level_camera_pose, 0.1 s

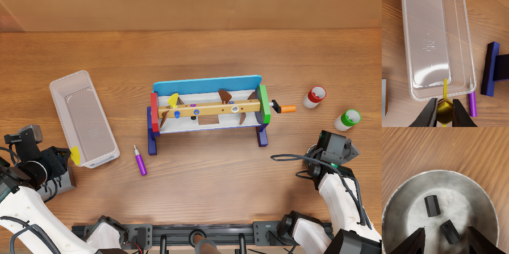R 424 856 188, 47 83 29, 54 -2 -84, 40. L -326 697 174, 13 79 60, 89 -36 27, 13. Camera 917, 1 94 33, 100 -1 0
R606714297547583529554498416040 L418674293513579560589464527013

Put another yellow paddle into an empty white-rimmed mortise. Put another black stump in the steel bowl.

R601697303544576548568507427040 L437663299534570563575440527000
